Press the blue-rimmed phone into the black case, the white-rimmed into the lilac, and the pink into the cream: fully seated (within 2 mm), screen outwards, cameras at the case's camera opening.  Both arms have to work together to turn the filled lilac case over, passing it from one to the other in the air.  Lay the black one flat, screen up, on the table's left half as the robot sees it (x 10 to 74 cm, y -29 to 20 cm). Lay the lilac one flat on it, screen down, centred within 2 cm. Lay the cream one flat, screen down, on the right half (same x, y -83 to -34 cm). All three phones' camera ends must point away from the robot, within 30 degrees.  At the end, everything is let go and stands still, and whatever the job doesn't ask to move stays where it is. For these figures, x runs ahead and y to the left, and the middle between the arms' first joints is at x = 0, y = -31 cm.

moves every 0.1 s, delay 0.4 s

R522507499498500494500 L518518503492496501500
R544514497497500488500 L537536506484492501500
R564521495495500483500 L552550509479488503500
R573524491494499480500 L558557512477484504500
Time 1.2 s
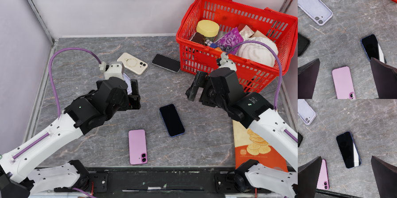C561 R538685359476563574592539497083 L475684357521559578597480489083

R570523489492496481500 L553554511480480505500
R566524489491495482500 L550543512485478504500
R553522489491494485500 L548540512488477506500
R540518489492493488500 L545543510490478509500
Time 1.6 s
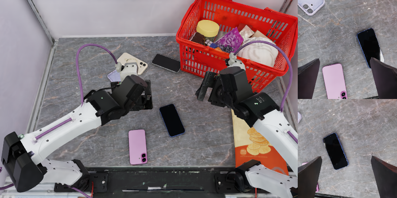C561 R554689360487568572595529490083 L489700358514575565599485497083

R520511491494493492500 L532537507492480510500
R509505494497493495500 L521529505495483510500
R502504496498495497500 L505520498498488508500
R501503497498496498500 L498514493500492506500
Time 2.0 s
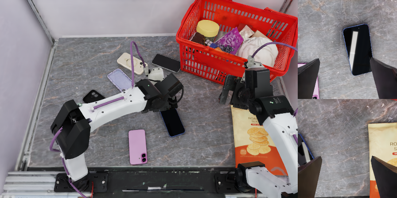C561 R573695358499575566598514486083 L509715362499585553598491516083

R502503497 L494512491501495505500
R502503497 L494513493502496505500
R501502498 L493514493502497505500
R501502499 L493515495502497506500
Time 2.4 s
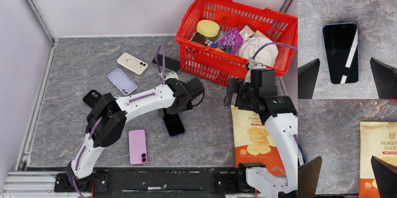C561 R575696357498576565599510490083 L517725362490588547596497527083

L492511499502498505500
L494507502503498504500
L493504503503498504500
L493503503503498504500
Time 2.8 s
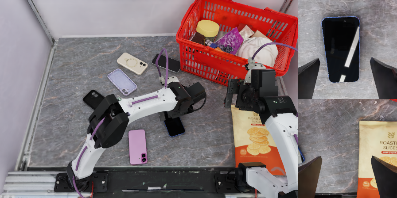C561 R575696356498577564599509492083 L517728359488588546596498529083

L493503503503498504500
L493503503502499504500
L493503502502499504500
L494502501501499503500
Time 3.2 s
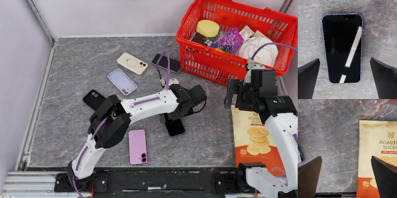C561 R575696356498577564599509492083 L518729359487588546596498529083

L495502500
L497501500
hold
hold
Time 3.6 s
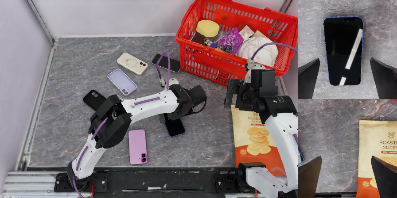C561 R575696356498577564599509492083 L517729359485587548595500530083

hold
L501502498
L501504497
L502507497
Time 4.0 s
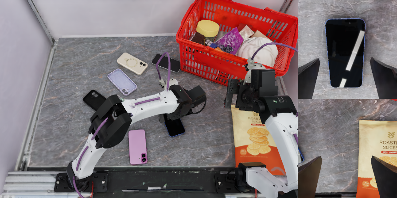C561 R575696356498577564599509492083 L516729360484586548595500531083

L502509496499501500500
L503510497
L503509498
L505508500
L506508501
L506508501
L506508501
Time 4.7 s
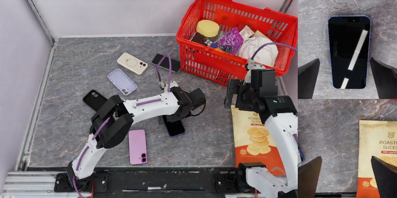C561 R575696356498577564599509492083 L515732358482586547595503531083

L506507501
L506507501
L505505500
L504504500
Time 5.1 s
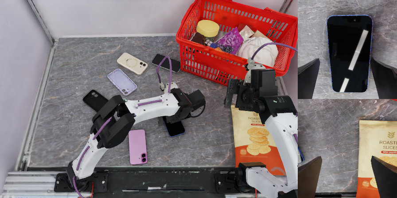C561 R575696356498577564599509492083 L515735358482586547595503531083

L503503500
L504501500
L504501500
L504501500
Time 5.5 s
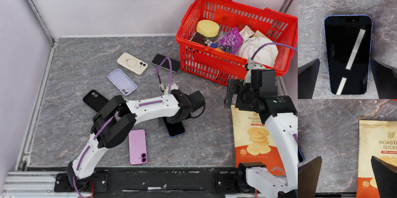C561 R575696356498577564599509492083 L516736358483586547595502531083

L504501500
L503501500
L502500499
hold
hold
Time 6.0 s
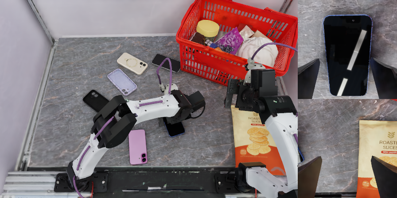C561 R575696356498577564599509492083 L516736358483586548595502531083

hold
hold
L500500499500500500475
L500500499500500500475
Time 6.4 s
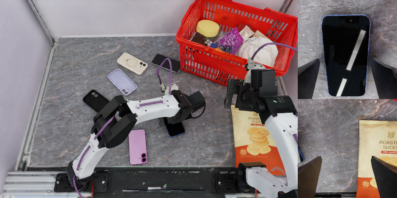C561 R575696356498577564599509492083 L516737358484586548595501530083

L500500499500500500481
L500500499500500500487
L500500499500500500487
L500500499500501500487
hold
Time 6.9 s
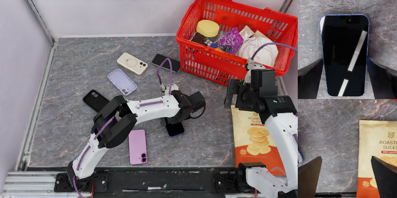C561 R575696356498577564599509492083 L516737358484586548595501530071

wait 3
L500492499
L500483499
L500475499
L501467500
L502452502
L503440504501500497490
L485439510501495497490
L464443513501491497490
L439457516500487498490
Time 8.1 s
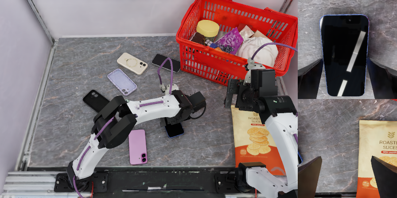C561 R575696356498577564599509492083 L516734357482587547595504530071

L421468524501482498490
L413479527501480497490
L417485528502480497490
L424487528503481495490
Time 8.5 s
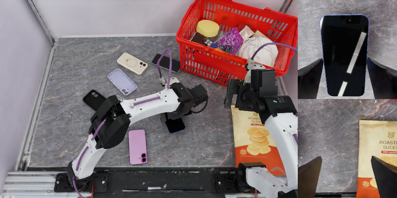C561 R575696356498577564599509492083 L512723359482587546594503533071

L429486530505482495490
L429487531505483495490
L428487530505484496490
L430488529505486497490
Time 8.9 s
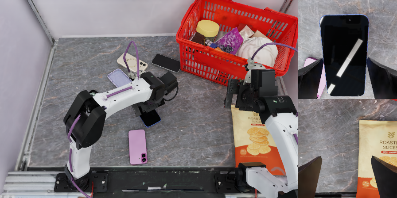C561 R575696356498577564599509492083 L483722365469588537584507553071

L432488528505487497490
L444488524505490498490
L456487522506493498490
L471493517506497498490
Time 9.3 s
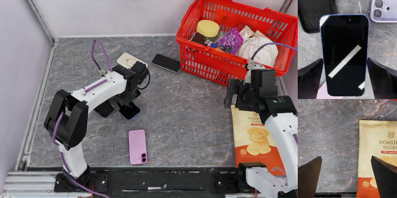C561 R575696356498577564599509492083 L459722372463588530571506570071

L481499513505500498490
L486502511505501498490
L489502512505502498490
L491499513506501498490
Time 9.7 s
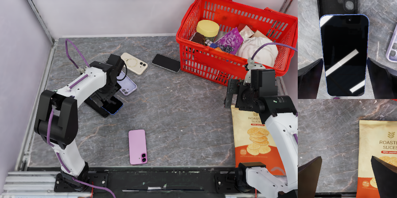C561 R575696356498577564599509492083 L443723376460588526563505578071

L492497514506501499490
L494494513506501499490
L495492511505501499490
L496491510505500499490
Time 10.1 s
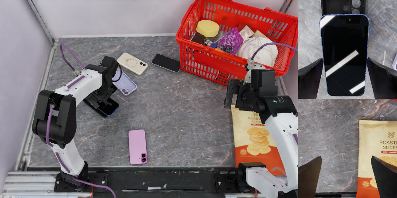C561 R575696356498577564599509492083 L440727376461588526563505577071

L496490509504500499490
L496490509504500499490
L496490508504500499490
L496490508504500499490
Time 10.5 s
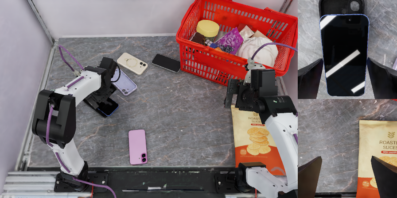C561 R575696356498577564599509492083 L439729377462588527564504577071

L498490507504500499490
L500491506503500499490
L501493504
L501496503
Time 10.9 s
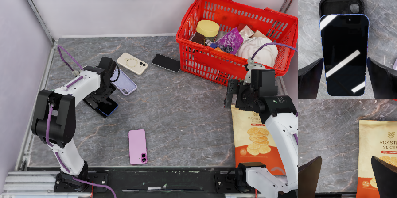C561 R575696356498577564599509492083 L438728378462588528564503577071

L501497503
L501498502
L501498502
hold
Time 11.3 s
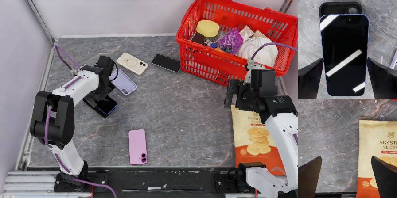C561 R575696356498577564599509492083 L438727379462588530564501577071

hold
L500501498
L500502498
L500502498
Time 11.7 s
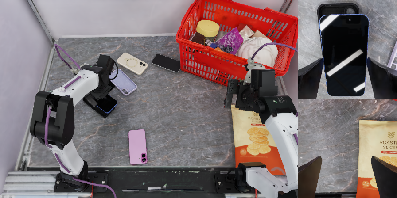C561 R575696356498577564599509492083 L438726380463587531564500577071

L500502498
L499502498
L499501498
L500501499
L500501499
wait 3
L496503501
L492505502
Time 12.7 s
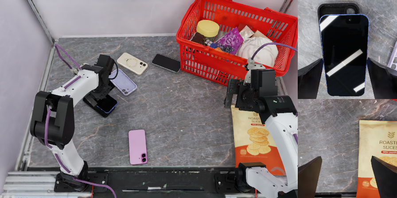C561 R575696356498577564599509492083 L438726379462588530564501577071

L489508502
L488510503
L491512502
L494514500
L496515500
L496516500
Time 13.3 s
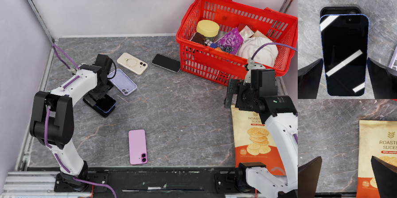C561 R575696356498577564599509492083 L436726380462588530562500578071

L496515500
L497516500
L498517499
L498517499
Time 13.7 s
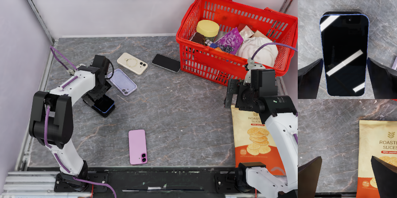C561 R575696356498577564599509492083 L434728380462587530562500578071

L498517498
L498517498
L499515498
L499513498
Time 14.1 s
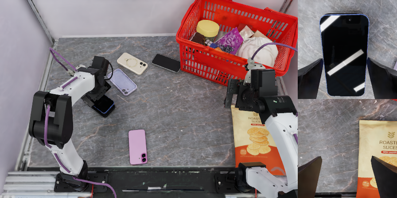C561 R575696356498577564599509492083 L434729381462587531562499578071

L499512498
L499511498
L498511498
L498510498
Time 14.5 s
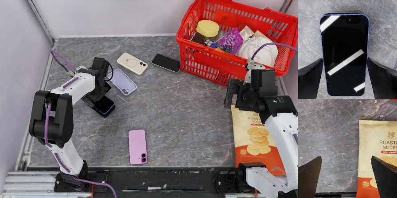C561 R575696356498577564599509492083 L434731381463587531562499578071

L499507498
L500502500
hold
hold
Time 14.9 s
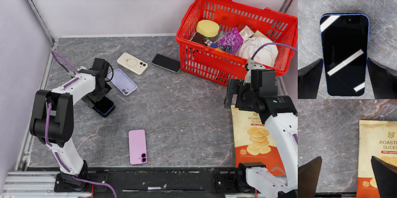C561 R575696356498577564599509492083 L434733380462588530563500578071

hold
hold
L500499500500499500514
L500499500500499500511
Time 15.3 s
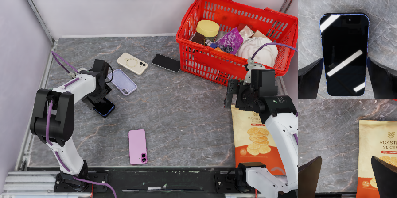C561 R575696356498577564599509492083 L433734380463588530564501577071

L500499500500499500510
hold
hold
hold
hold
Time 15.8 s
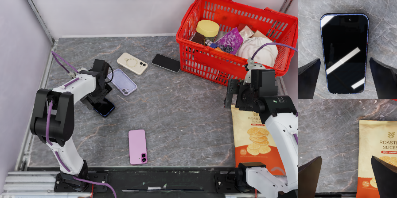C561 R575696356498577564599509492083 L433734380463588530564501577081

hold
hold
hold
hold
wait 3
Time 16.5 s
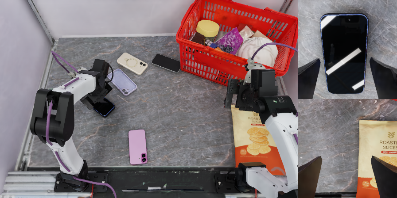C561 R575696356498577564599509492083 L433733380463588530563500577081

hold
L500487500
L500474500
L500470500
L500471499
L499481496
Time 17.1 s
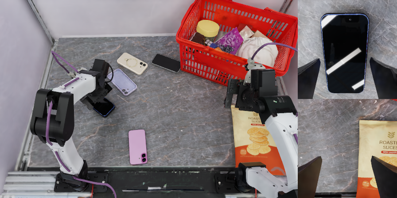C561 R575696356498577564599509492083 L433733380462588530563501578081

L499490495
L499500496501501500473
L500507498502501500473
L500511498502501500463
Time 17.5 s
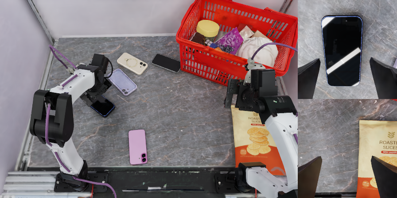C561 R575696356498577564599509492083 L434727381462588529563501578081

L500514498502501500481
L500512500502501500487
L500510501
L500508501
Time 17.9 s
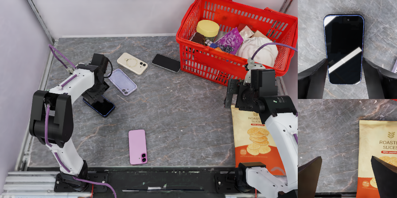C561 R575696356498577564599509492083 L433728380462588529563502578051

L500507499
L500507498
L499507497
L499506497
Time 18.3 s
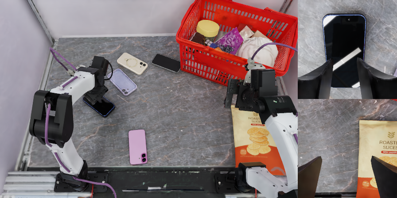C561 R575696356498577564599509492083 L434730381463588530563500578038

L499506497
L500505498
L500503499
hold
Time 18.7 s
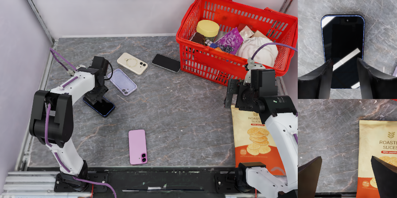C561 R575696356498577564599509492083 L434730381463588531563500578038

hold
hold
hold
hold
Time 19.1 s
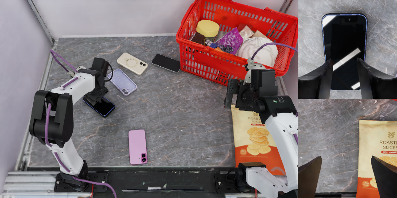C561 R575696356498577564599509492083 L433731380463588531563500578038

hold
L500501499
hold
hold
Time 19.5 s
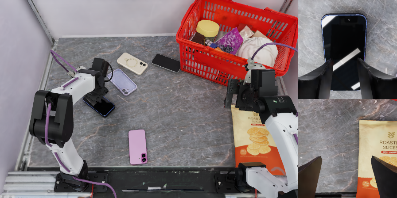C561 R575696356498577564599509492083 L433731380463588531563500578038

hold
L501505496
L501507495
L501507495
L501503499
L502501501
L502502499
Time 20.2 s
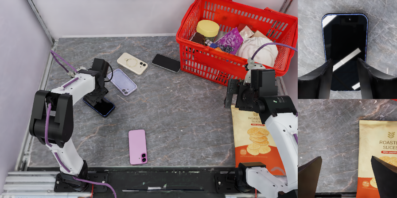C561 R575696356498577564599509492083 L433733379462588530563501577038

L502504497
L502506495
L503508494
L503508493
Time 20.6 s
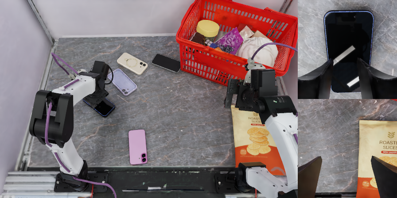C561 R575696356498577564599509492083 L433734378462588530564501577038

L503509492
L504511491
L504513489498498498500
L505516487497498498500
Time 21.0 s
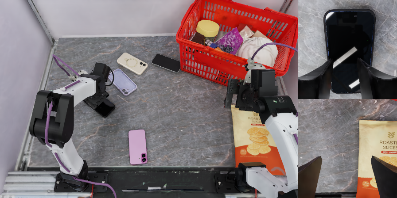C561 R575696356498577564599509492083 L433735378461587532564501577038

L505518486496498498500
L505520484496498497500
L505520484495499496500
L506523483494499496500
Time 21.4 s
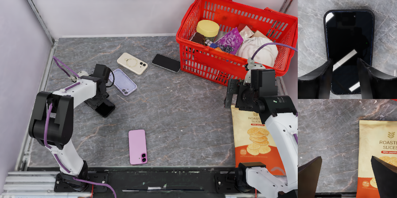C561 R575696356498577564599509492083 L433735378460585534564499577038

L506525482493499496500
L507527480493499496500
L500500500500500500500
L500500500500500500500
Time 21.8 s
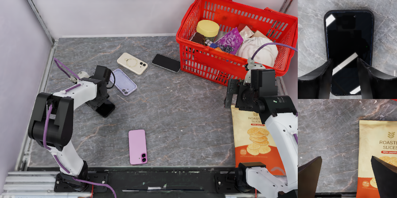C561 R575696356498577564599509492083 L433735378459584536564498577038

L501500499
L502501499
L502501499
L502501499
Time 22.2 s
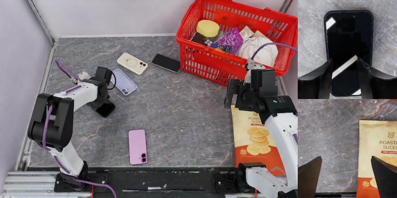C561 R575696356498577564599509492083 L433735378458582538564497577038

L502501499
L502501499
L502501499
L502501499
L502501499
L502501499
L502484499
L502467499
L502461499
L502458501
L502466500
L501476497
L502489501495500496540
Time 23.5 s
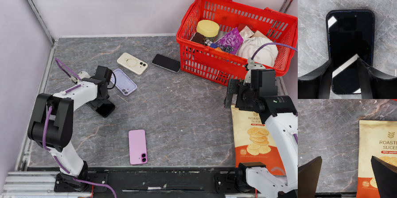C561 R575696356498577564599509492083 L433732378457583536564500577038

L503498507492500493540
L504504509494500493534
L502513505494500494507
L502514498495500496500
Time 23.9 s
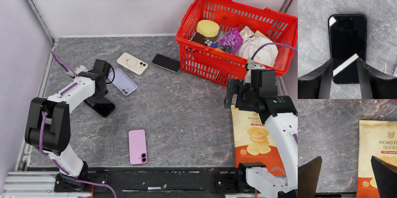C561 R575696356498577564599509492083 L433725378457583536564500577048

L502510499498500496500
L501507499499499497500
L501506500499499497500
L501503501499499497500
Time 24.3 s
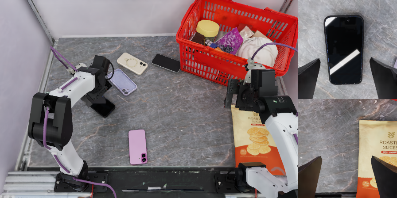C561 R575696356498577564599509492083 L434727380460586532564501577081

L501503501500499497500
L501502501500499497500
L501501501500499497500
L501501501500499497500
